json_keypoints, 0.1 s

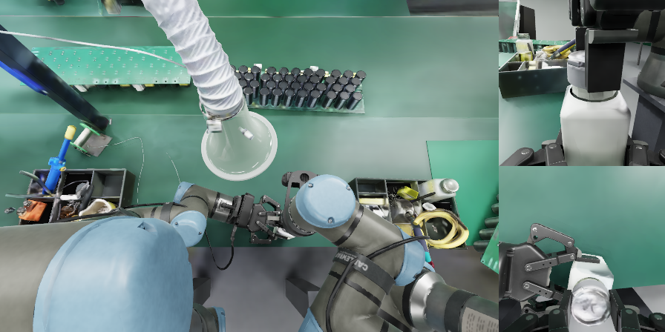R 253 -109 132, 0 0 -100, -9 -100 0, 42. L 251 -110 56, -27 -93 -24, -96 27 0, 52. Camera 189 -1 790, 32 0 -95, 0 -100 0
{"right": {"points": [252.9, -109.0, 252.3, 255.6, -77.6, 132.4, 249.9, -139.5, 132.2]}, "left": {"points": [283.2, 1.7, 84.8, 216.6, -100.3, 55.9, 285.8, -120.0, 55.6]}}

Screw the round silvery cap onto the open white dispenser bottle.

{"right": {"points": [252.8, -107.6, 250.2, 253.7, -97.6, 130.2, 251.7, -119.2, 130.3]}, "left": {"points": [283.3, 1.7, 84.9, 235.9, -105.8, 55.8, 266.4, -114.5, 55.7]}}
